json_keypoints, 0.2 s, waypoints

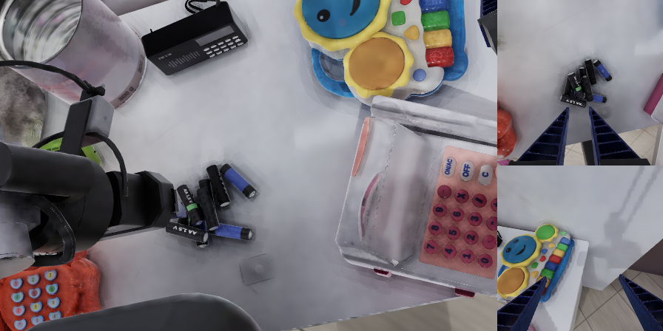R 436 -326 152, 78 20 -59, 25 -97 0, 103. L 305 97 78, 14 -18 -97, -7 -98 17, 30. Camera 93 -200 835, 30 24 -92, -16 -94 -30
{"right": {"points": [341.6, -350.0, 222.3, 420.3, -266.0, 151.8, 450.9, -385.5, 151.5]}, "left": {"points": [288.0, 118.0, 195.1, 303.3, 72.0, 82.5, 306.6, 121.2, 74.0]}}

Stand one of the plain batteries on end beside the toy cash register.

{"left": {"points": [292.5, 114.5, 192.3, 308.5, 72.3, 78.3, 301.4, 121.0, 70.2]}}
